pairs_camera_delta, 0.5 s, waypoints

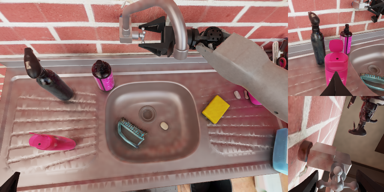R -4 -180 482, -100 -3 -9, -2 100 -6, 52. L -282 179 350, 22 -82 52, 97 26 1, 0. Camera 662, 10 -31 -94

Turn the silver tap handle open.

R: rotation rx=+0.1 ry=+0.2 rz=+0.0 grip=+15 | L: position x=+0 y=+0 z=+0 rotation rx=+0.2 ry=-0.2 rz=+0.3
